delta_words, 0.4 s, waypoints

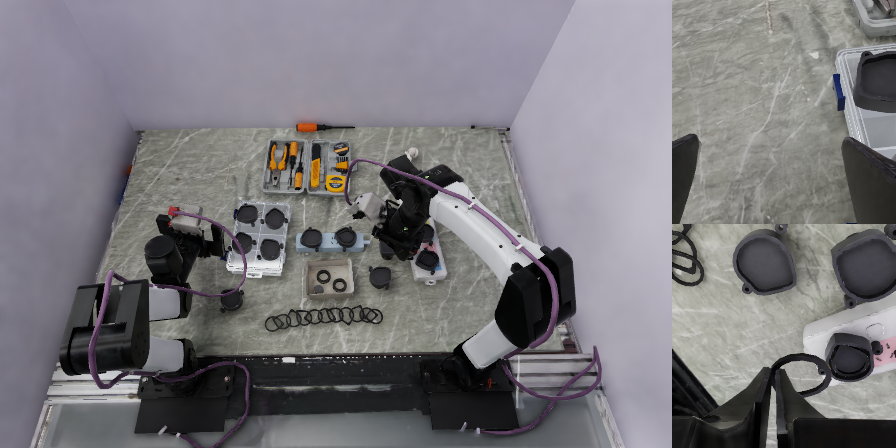R 154 810 420, -24 97 2, 38 8 92, 4. L -312 863 523, 12 18 98, 99 8 -14, 88. Camera 953, 1 85 52, 100 -1 0

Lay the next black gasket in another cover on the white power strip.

R right 39 up 16 away 145 tipnear 7 cw 31 tipleft 1 close 4 L tipaway 0
